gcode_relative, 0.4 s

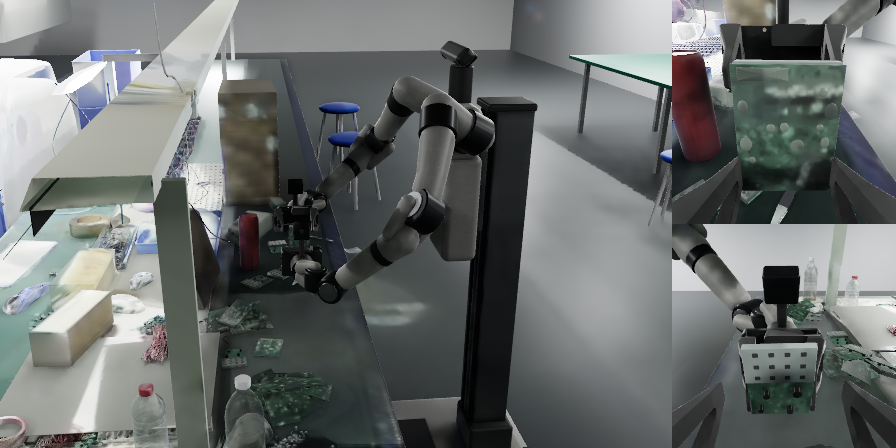R 404 -21 158, -1 100 3, 100 1 1, 74. L 402 34 112, 0 -100 0, -100 0 0, 54. Camera 492 1795 828, -10 -93 -34, -99 11 0

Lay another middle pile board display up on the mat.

T1 G91 G1 X-0.4 Y16.6 Z0.0 A2.0 B-0.3 C0.4 S74.4
T2 G91 G1 X0.0 Y0.0 Z0.0 A0.0 B0.0 C0.0 S43.7
